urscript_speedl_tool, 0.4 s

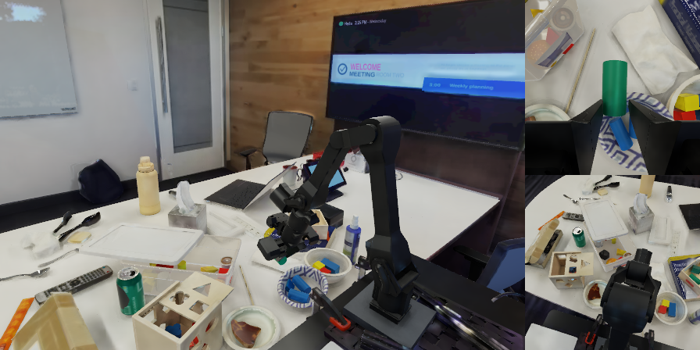R 77 536 777, -22 93 30, 83 2 56, 28. Camera 659, 1 34 94, 100 -3 0

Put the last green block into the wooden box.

speedl(in_tool([0.177, 0.201, 0.023, -0.40, 0.12, 1.74]), a=5)
rq_move(192)
